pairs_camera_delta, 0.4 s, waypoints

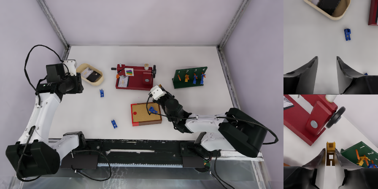R 101 -28 841, -34 -76 55, 75 -57 -33, 14. L -335 -37 822, 2 -23 97, 100 1 -2, 35. Camera 874, -1 -48 -88

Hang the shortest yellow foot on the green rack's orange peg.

R: position x=+68 y=-4 z=-10 rotation rx=+14.9 ry=+4.4 rz=-27.7 grip=-14 | L: position x=+0 y=+0 z=+0 grip=+1
